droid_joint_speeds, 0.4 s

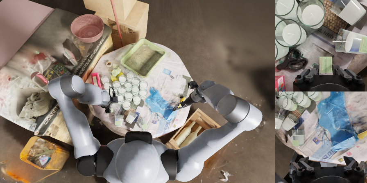R joints 88 64 -160 106 120 -31 -47, 365 -268 228, -10 36 -93, 43 -82 -36, 89. L joints 113 71 -38 -114 -86 15 9, 384 218 78, 6 -3 -100, -98 -17 -5, 31. Camera -41 9 1347, 43 0 -91, 4 -100 2

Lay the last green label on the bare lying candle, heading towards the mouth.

[0.00, 0.00, 0.00, 0.00, 0.00, 0.00, 0.00, 0.00, -0.18, -0.03, -0.06, -0.16, 0.37, -0.03, 0.06, 0.72]
